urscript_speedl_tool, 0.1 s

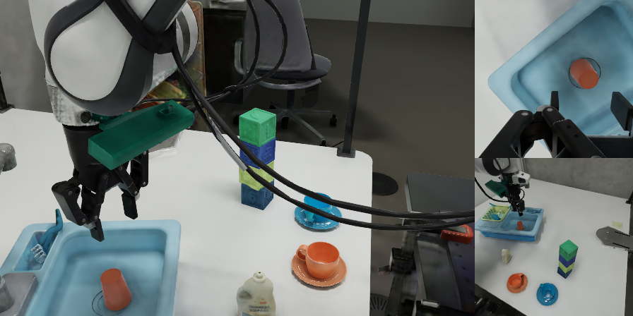R -174 390 492, 3 100 -2, -58 0 -81, 58. Camera 569, 0 50 87, 100 0 0

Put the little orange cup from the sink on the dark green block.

speedl(in_tool([-0.003, 0.010, 0.039, 0.00, -0.04, -0.01]), a=5)
rq_move(86)
